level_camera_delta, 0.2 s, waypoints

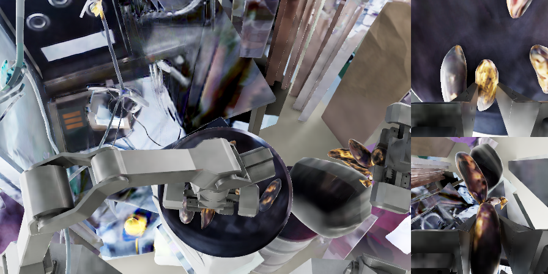R 324 664 291, -12 95 28, -27 24 -93, 26. L 7 789 242, -6 100 4, 99 7 -8, 22. Camera 810, 0 89 46, 100 0 0

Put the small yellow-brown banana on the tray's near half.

R500500500500500500498 L499500500500500500514
